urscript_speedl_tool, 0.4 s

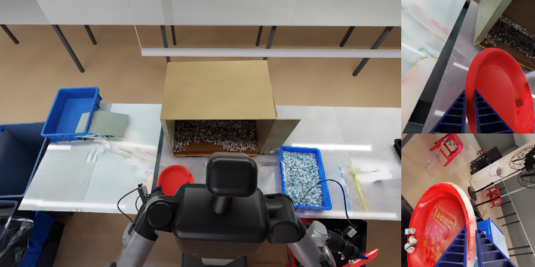R 792 1291 77, 93 23 -28, 5 -85 -53, 13. L -255 1229 421, 11 45 89, 88 -45 12, 13. Camera 1327, -2 85 53, 100 2 0

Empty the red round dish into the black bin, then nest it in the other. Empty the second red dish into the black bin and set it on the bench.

speedl(in_tool([-0.004, -0.007, 0.002, -0.04, 0.06, -0.11]), a=5) # right
rq_move(255) # right
speedl(in_tool([-0.038, -0.030, 0.022, 0.01, -0.20, -0.30]), a=5) # left
rq_move(255) # left
